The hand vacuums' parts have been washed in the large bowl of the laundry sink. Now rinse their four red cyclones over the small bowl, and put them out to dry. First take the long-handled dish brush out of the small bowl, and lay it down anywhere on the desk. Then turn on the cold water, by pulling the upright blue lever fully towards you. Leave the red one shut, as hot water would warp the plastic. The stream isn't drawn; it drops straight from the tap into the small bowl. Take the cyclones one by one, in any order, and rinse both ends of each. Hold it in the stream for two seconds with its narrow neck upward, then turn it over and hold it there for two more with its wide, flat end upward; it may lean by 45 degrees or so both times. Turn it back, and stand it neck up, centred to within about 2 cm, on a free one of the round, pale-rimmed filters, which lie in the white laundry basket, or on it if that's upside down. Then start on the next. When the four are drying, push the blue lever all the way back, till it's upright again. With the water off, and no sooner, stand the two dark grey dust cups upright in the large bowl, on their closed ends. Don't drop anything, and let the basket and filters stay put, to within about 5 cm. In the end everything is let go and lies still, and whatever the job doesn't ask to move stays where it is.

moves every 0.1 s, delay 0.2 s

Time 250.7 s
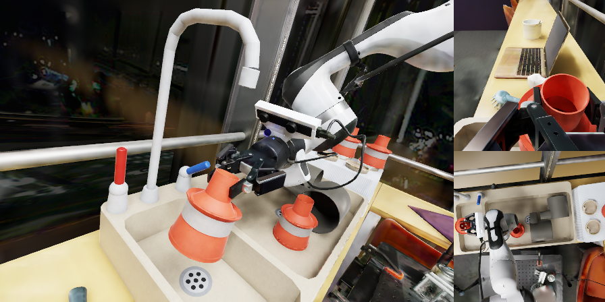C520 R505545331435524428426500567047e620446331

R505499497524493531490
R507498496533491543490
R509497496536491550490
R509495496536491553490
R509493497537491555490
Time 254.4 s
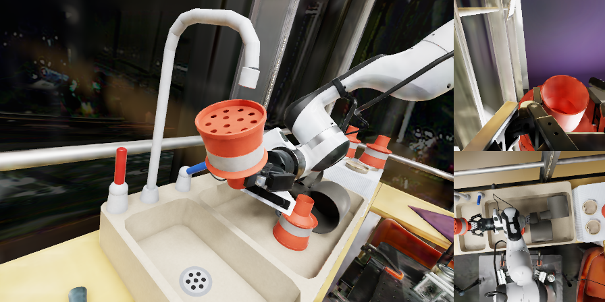C520 R511541335433492426574491434047e624456345

hold
hold
hold
hold
hold
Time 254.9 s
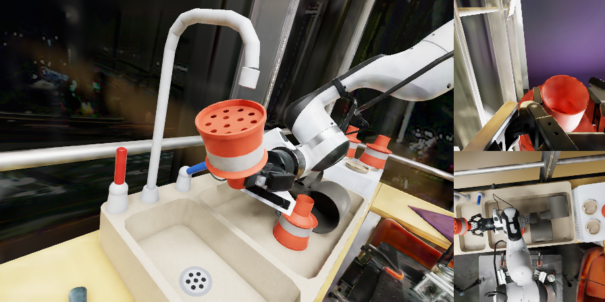C520 R511541335433492426574491434047e624456345

hold
hold
hold
hold
hold
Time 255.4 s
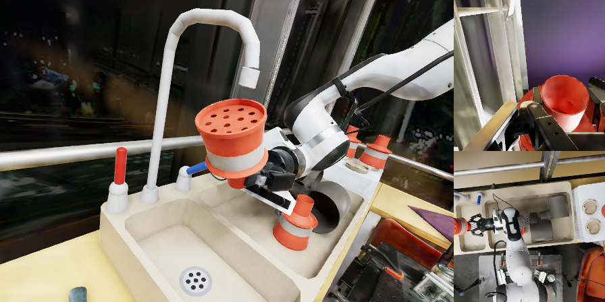C520 R511541335433493426575492434047e624456344

hold
hold
hold
hold
hold
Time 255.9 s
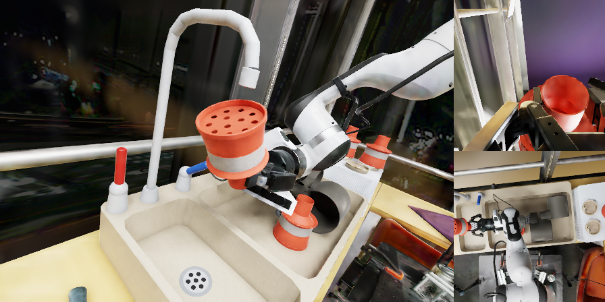C520 R511541335433493426575491434047e624455344

hold
hold
R515498523507499492490
R531496545513497484490
R544493564519496478490
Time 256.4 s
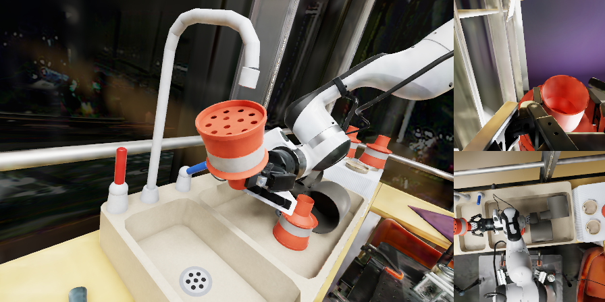C520 R511541335433494426574491434047e625454344

R550487575522495476490
R551485577523495475490
R550487574522495474490
R549491572522496474490
R548493571522497474490
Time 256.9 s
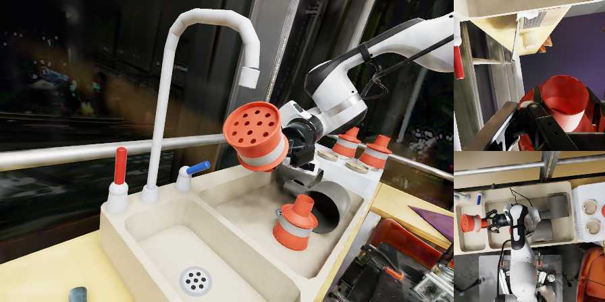C520 R531538361443535426575485435047e631445337

R548493571522497474490
R548493572522498474490
R548491571523498473490
R549489571523499473490
R550488570524499473490
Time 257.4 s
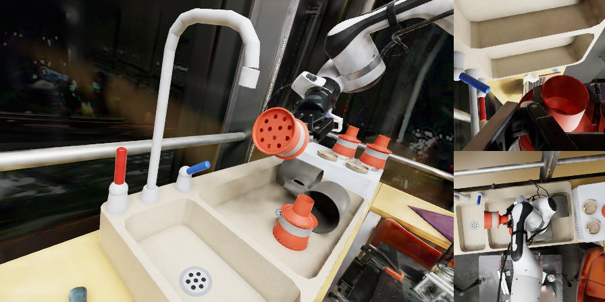C520 R551534385461569439570480432047e635440332

R551486570524500473490
R551487570524500473490
R551487570524500473490
R550489569524500474490
R549491570524500474490
